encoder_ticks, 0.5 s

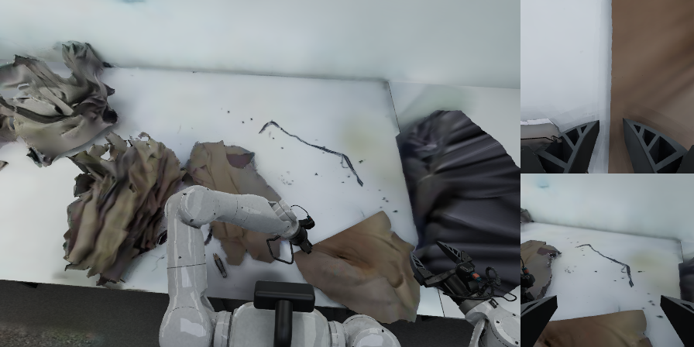R joints 23 59 4 -126 67 33 55, 257 -412 295, 89 38 -27, 39 -92 1, 89. L joints -21 -79 41 -99 -129 25 1, 360 -115 16, 1 -48 -87, -84 -48 25, 30. Camera -95 43 1141, 57 3 -82, 8 -100 1
2311,2724,2095,611,2810,2426,2676,89,1807,1146,2516,927,577,2331,2062,30

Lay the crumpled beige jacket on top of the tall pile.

2311,2724,2095,611,2810,2426,2676,89,1809,1143,2518,930,579,2331,2057,0
